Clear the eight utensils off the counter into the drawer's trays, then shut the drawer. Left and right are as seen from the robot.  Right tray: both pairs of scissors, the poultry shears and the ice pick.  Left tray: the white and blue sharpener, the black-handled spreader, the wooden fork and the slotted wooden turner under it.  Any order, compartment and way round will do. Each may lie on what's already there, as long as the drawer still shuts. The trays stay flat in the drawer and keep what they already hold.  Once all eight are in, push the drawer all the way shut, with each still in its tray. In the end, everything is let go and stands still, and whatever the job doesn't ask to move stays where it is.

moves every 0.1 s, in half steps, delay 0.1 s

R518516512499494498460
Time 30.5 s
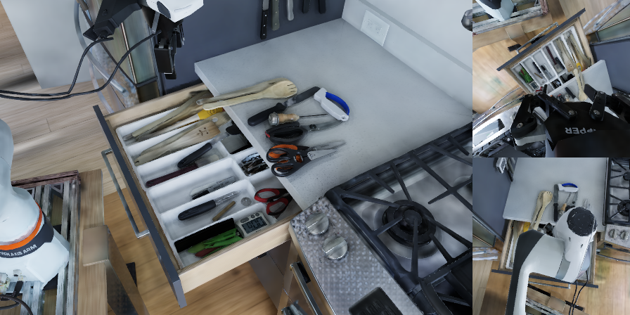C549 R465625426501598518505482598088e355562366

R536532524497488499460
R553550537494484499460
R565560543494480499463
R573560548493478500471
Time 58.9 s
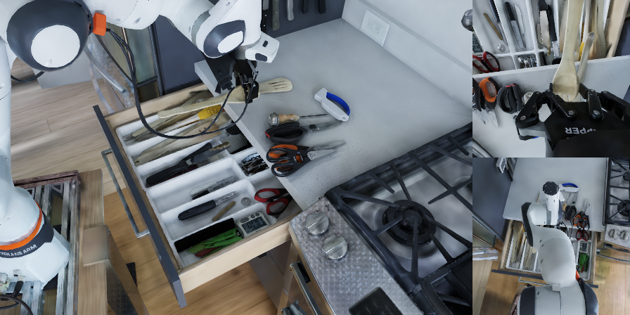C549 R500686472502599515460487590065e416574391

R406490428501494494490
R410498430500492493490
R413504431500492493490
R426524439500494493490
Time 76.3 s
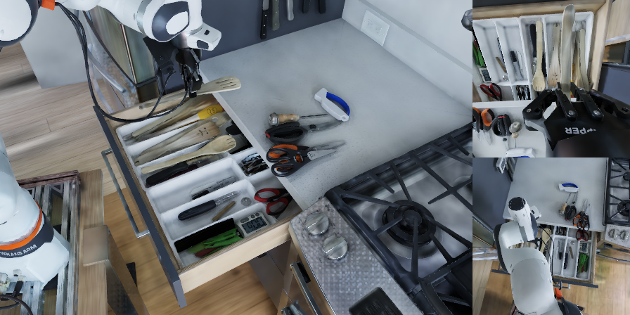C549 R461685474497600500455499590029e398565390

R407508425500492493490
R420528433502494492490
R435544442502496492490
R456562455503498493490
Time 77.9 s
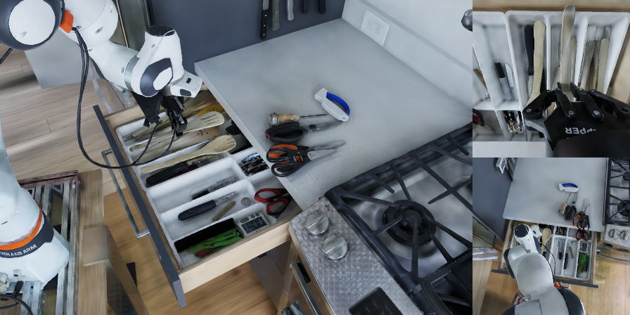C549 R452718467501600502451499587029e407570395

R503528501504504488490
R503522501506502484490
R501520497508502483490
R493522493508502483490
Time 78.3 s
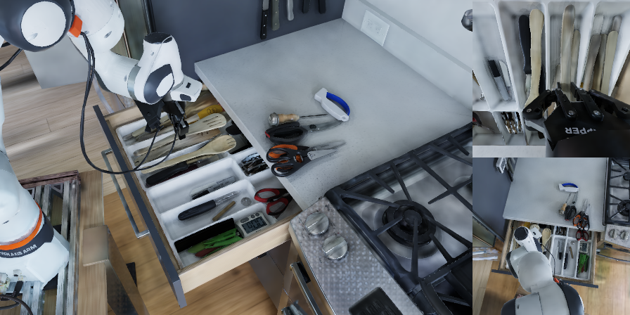C549 R453721468506600504451500587029e409572398

R489520488509502484490
R487520487509504484490
R487516487508504487490
R485510488506504491490
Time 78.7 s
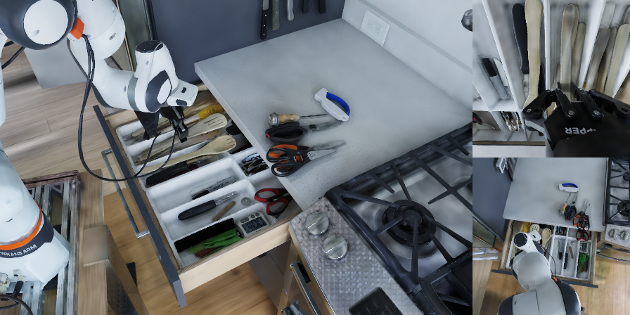C549 R454725468513599507451500587029e409574400

R486504490504502495490
R486498490
R487496492
R487496492
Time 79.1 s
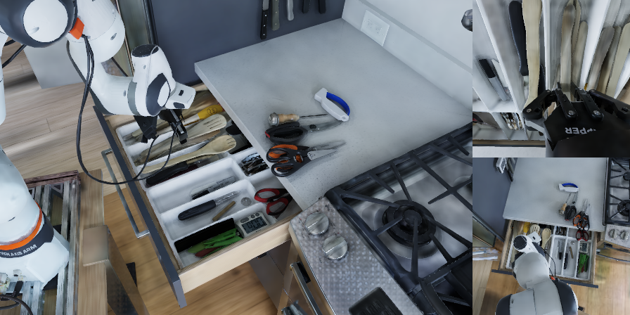C549 R454726468514599508451500587029e408574402

R487496492
R488496489
R491496489
R494494492
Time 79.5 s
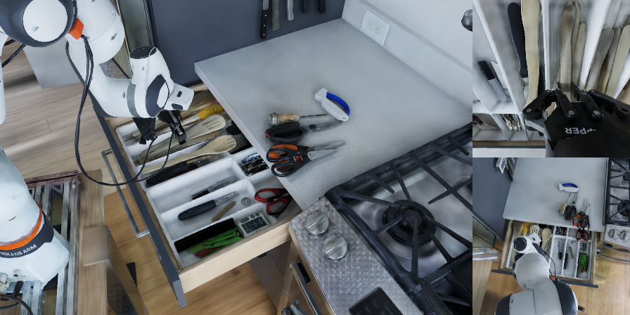C549 R452726467515598509452500588029e408574402

R498492494
R499492498
R500492500
R500496500
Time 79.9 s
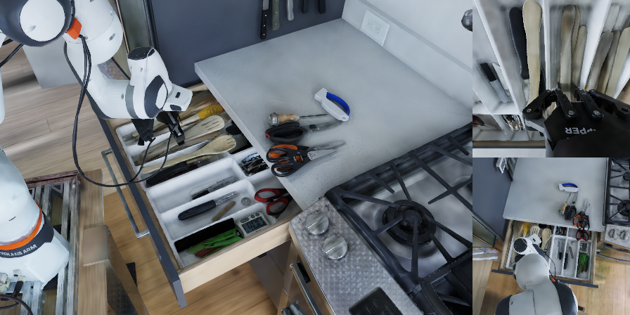C549 R452725467515598509452500588029e408573401

R502498499
hold
hold
hold
R502502499498500501514
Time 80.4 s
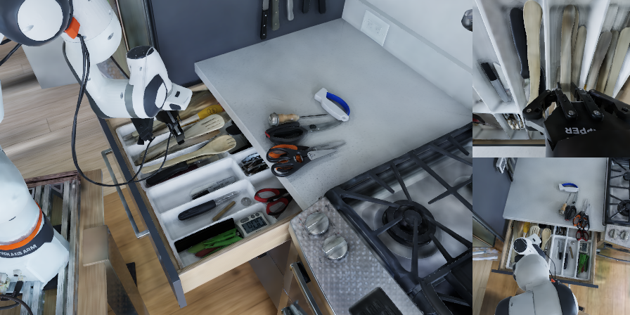C549 R452725467515598509452499588029e407573401

R500502500498500501514
R500502500498500501514
R500502500498500501507
hold
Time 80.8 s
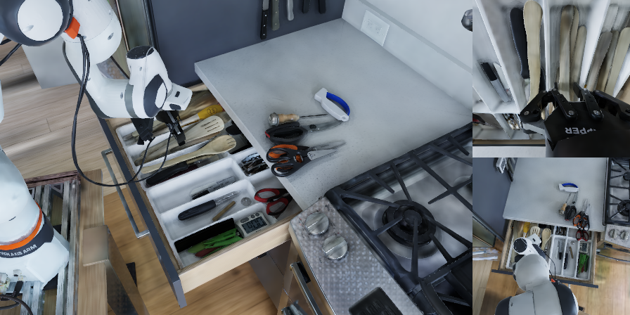C549 R452725467515598509452500588043e407573401

hold
hold
hold
R502500503
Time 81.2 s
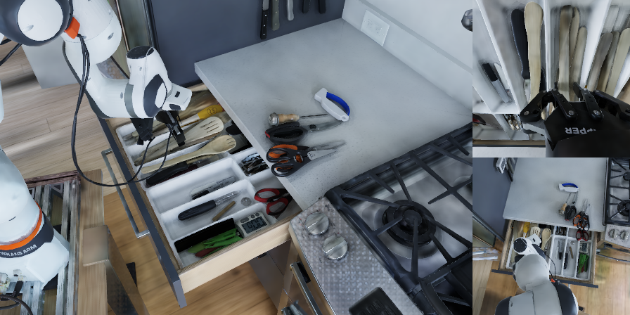C549 R452725466515598508452500588043e407573401

R504500502
R504500502
R500480500
R496458498
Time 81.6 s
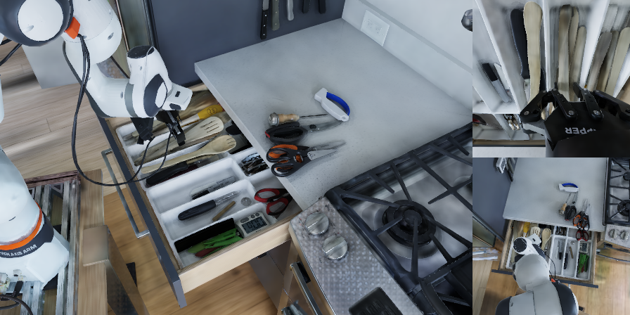C549 R452725467515599508452500588043e407572400

R507416496497500499493
R521378491496502498493
R540372485491504497500
R555380482486506497500
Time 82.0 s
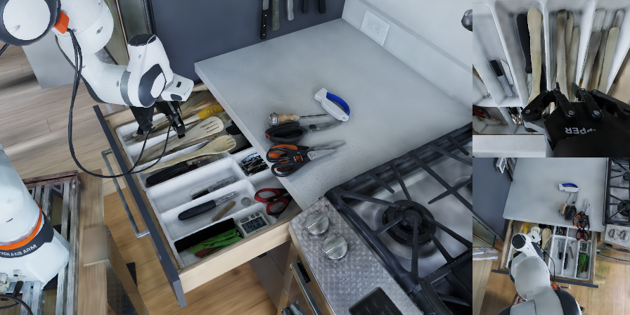C549 R454713467514599506454501589036e402568395

R562400481484506498500
R565420486484506498500
R567432489486506500500
R568438493486508500500
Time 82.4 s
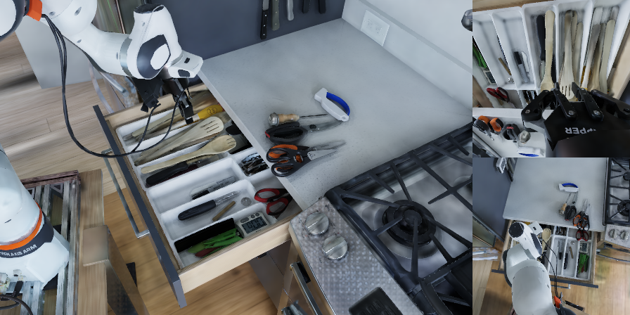C549 R463698464516599497458510590036e397565389

R572440496486508500500
R575440498486508500500
R584448499484508501500
R591456499484508501500
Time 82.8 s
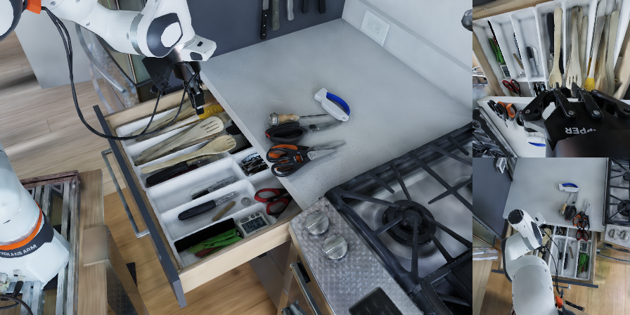C549 R472687462515598489462516591036e397565389

R602472504484508501500
R608486507486506500500
R615500510486506500500
R620510511484506498500
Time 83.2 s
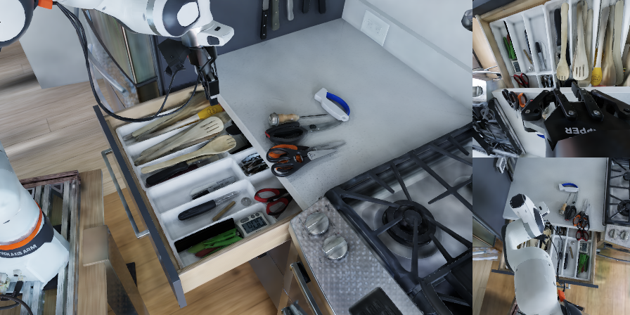C549 R484680462513597482466522591036e402567391

R623516512484506498500
R625518515484504498500
R625520515484504498500
R625520515483504497500
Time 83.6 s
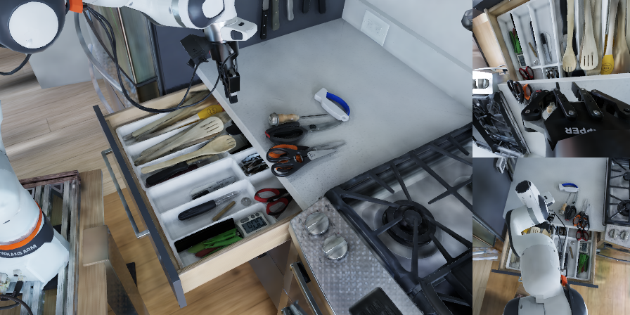C549 R498679462512596476469527591036e411573397

R627520514483504497500
R627520514483504497500
R598520514488504496500
R594520514488502496500
